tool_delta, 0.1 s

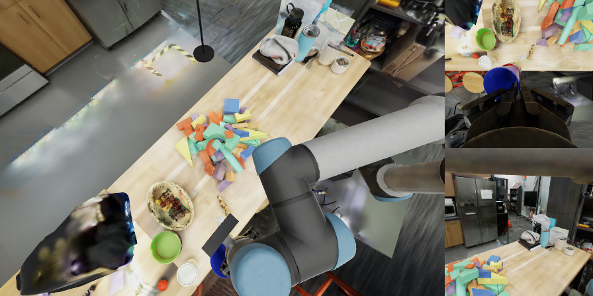R 39 582 -105, -4 100 -6, 66 7 75, 4. Camera 917, 0 95 30, 100 0 0

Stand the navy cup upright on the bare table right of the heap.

R500499467501501500496
